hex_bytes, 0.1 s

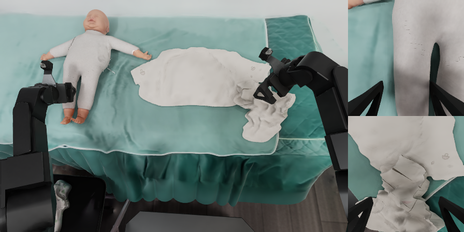R 267 629 381, -31 91 27, 67 1 74, 99. L -440 687 416, -1 80 60, 100 2 -1, 67. Camera 738, -5 91 41, 100 5 0

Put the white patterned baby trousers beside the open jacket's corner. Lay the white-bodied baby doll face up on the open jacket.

7F58027A47F37F27F80097EE7FF82980080080052E
